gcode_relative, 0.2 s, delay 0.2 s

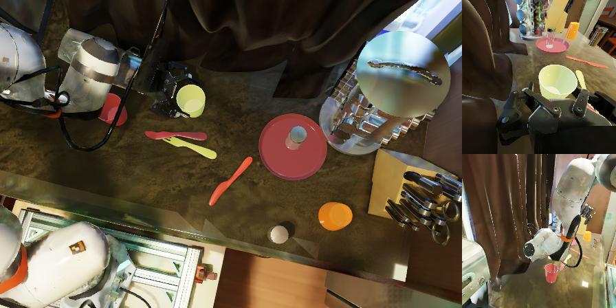R 465 -141 49, -4 -85 -52, -100 5 0, 88. Camera 146 -314 1024, 20 4 -98, 22 -98 0

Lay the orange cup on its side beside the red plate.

G91 G1 X-4.8 Y6.1 Z25.5 A0.0 B0.0 C0.0 S87.5
